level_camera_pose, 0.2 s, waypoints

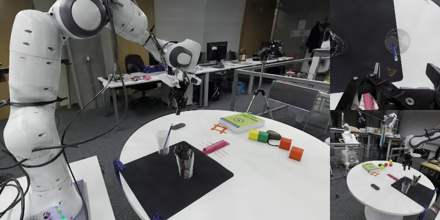R 34 342 842, -27 96 -2, -43 -10 90, 81. Camera 590, -1 37 93, 100 2 0
R509586461473596498457490590081

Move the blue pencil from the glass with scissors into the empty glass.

done
